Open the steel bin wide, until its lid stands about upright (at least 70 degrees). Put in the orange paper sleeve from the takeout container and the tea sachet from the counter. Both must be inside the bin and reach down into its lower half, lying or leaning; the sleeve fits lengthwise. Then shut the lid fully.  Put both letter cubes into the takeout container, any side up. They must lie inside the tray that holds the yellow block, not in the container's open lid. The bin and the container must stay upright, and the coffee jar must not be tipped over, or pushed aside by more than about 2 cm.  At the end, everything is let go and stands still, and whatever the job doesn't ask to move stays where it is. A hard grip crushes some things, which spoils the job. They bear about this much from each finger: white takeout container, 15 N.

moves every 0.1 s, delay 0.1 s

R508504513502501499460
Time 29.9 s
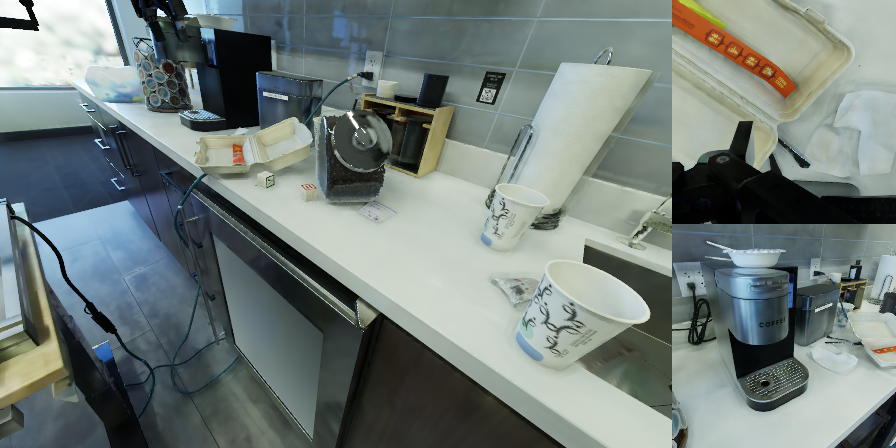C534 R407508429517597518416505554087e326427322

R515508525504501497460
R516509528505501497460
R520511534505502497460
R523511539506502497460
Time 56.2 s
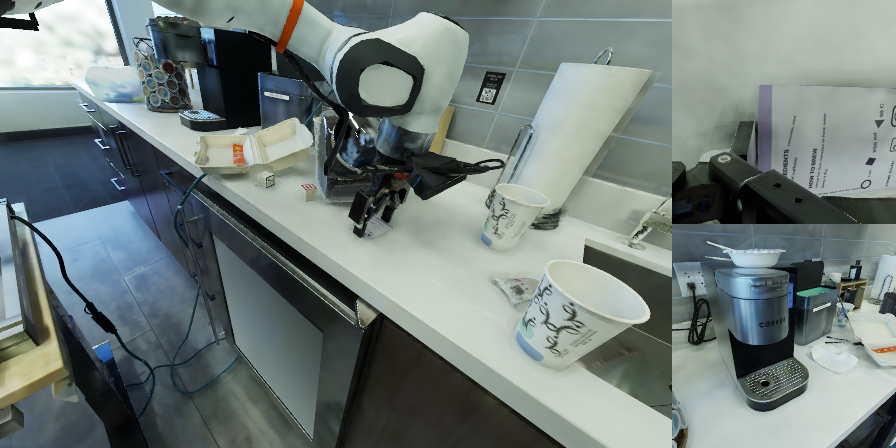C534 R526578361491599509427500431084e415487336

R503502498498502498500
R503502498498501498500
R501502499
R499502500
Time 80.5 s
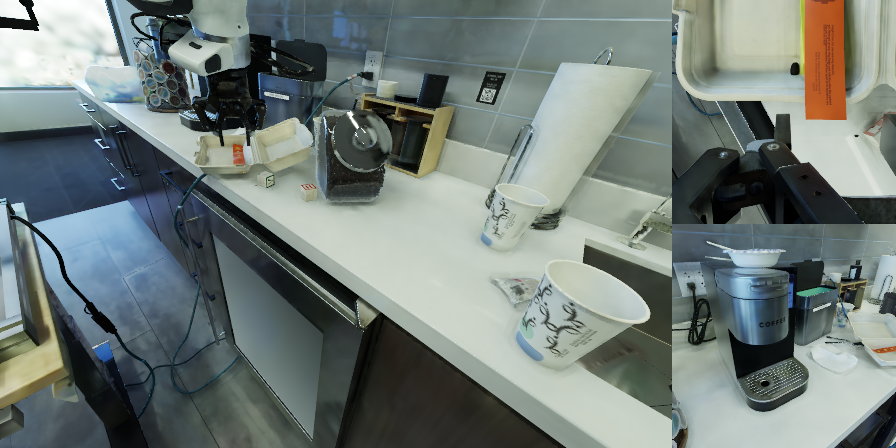C534 R446551399490595530594500533052e357429342

R502502501
R502502501
R502501502
R502500502
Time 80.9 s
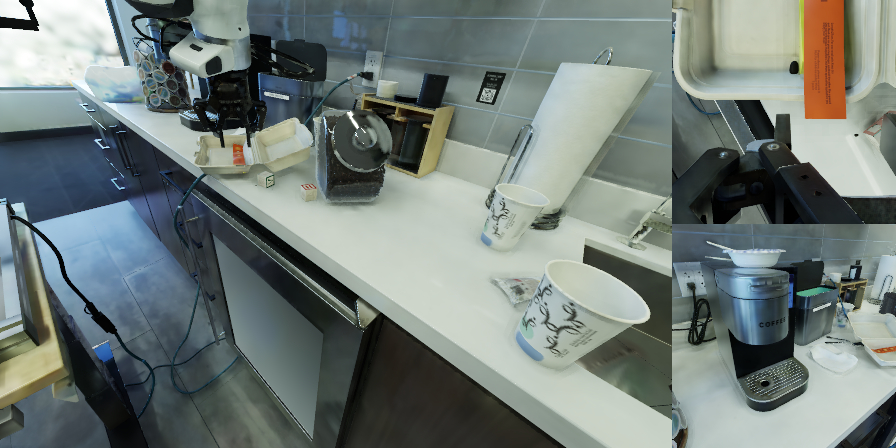C534 R446552399490595530594500533052e357429342

R502499501
R501498501
hold
hold
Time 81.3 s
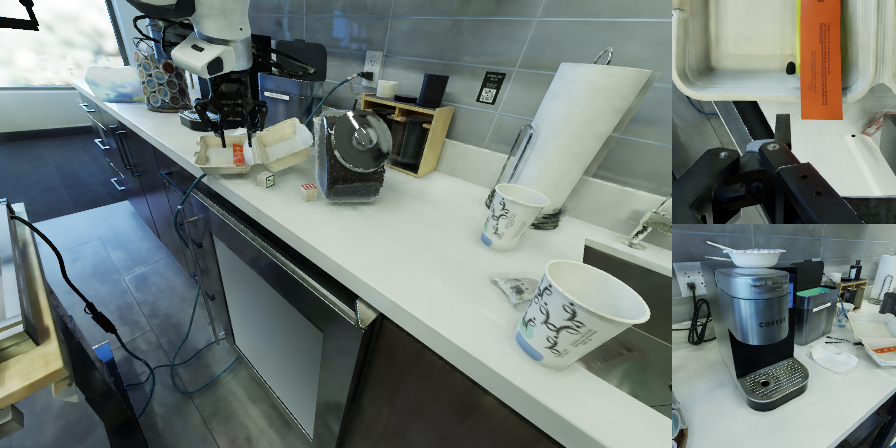C534 R447552399490595530594499533052e358429342

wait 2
R498510503
R497520505
R497528508500499501500
R497534509
R497531508
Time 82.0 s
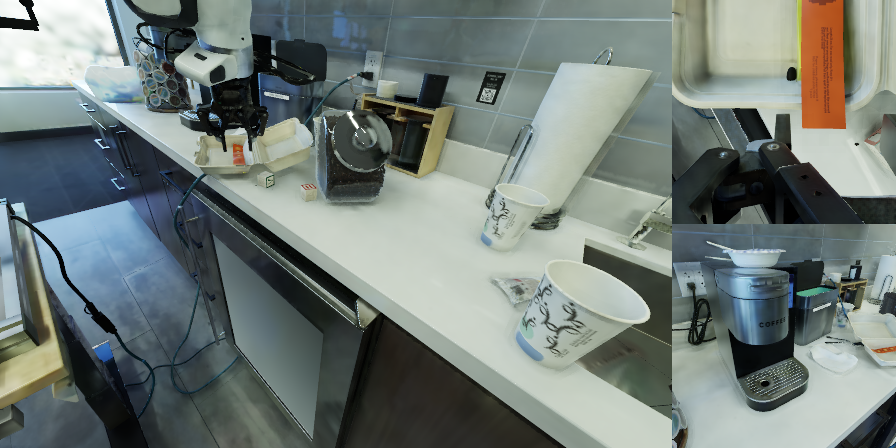C534 R446556401489595530594500533052e360430344

R498526507
R498519506
R499515505
R499509504
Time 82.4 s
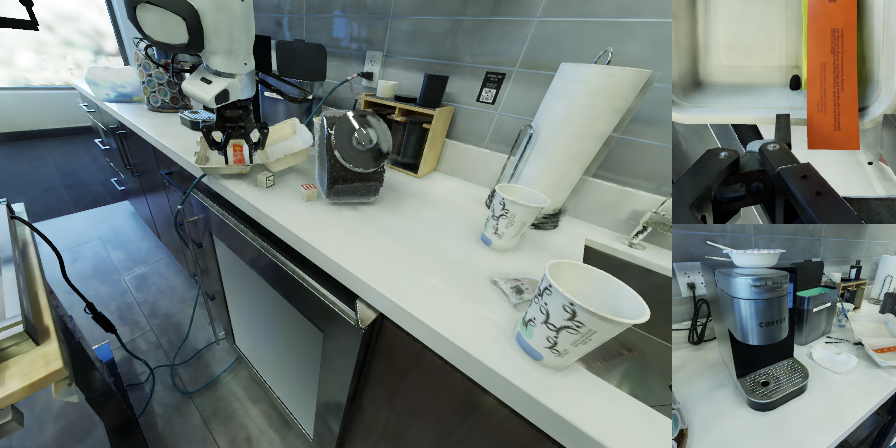C534 R446564402488595530594501533052e364432347

R500505502
R500502501
hold
R500500501500499498460
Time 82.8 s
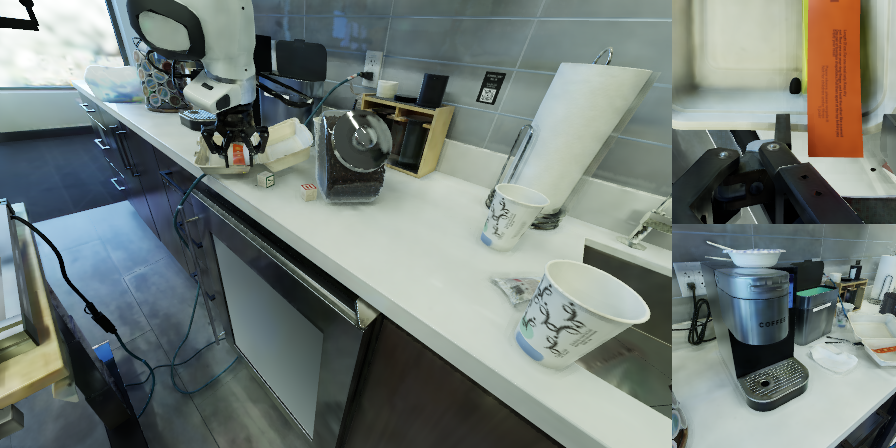C534 R446565403488595530594501534052e365432348

R500500501500499499460
R499500501500499499460
R499501500500500499460
R499501499500500499469
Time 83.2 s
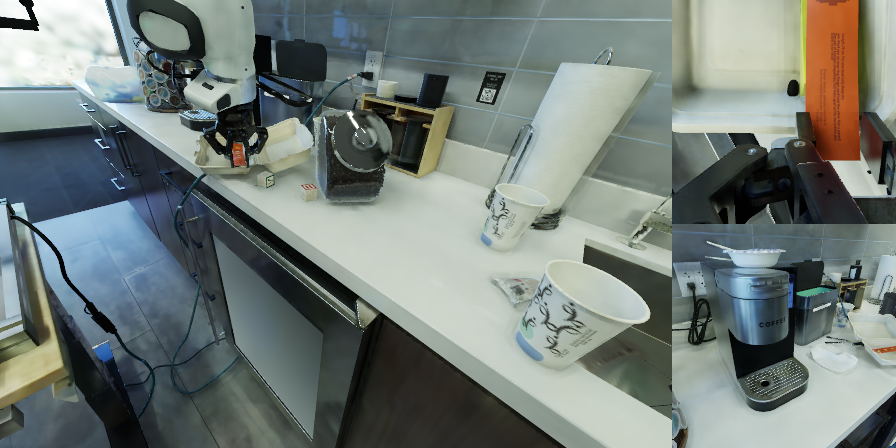C534 R446565404489595530594500534029e365432348

R499501498500500500472
R498492497499500500472
R498483497499500500472
R498473497
